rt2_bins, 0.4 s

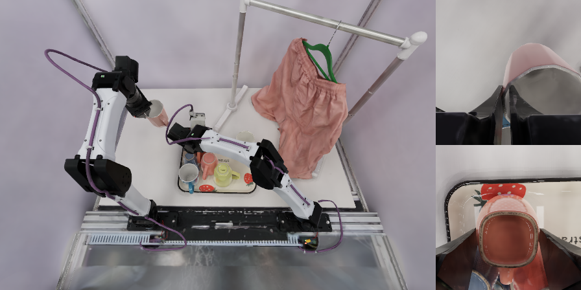R 321 122 91, 66 -4 -75, -5 -100 2, 71. L 359 322 269, 42 23 -88, 61 -79 9, 6. Camera -112 16 856, 49 3 -87, 1 -100 -3

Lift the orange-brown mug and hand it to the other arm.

0 128 127 138 128 128 128 164 128 128 128 128 128 128 255
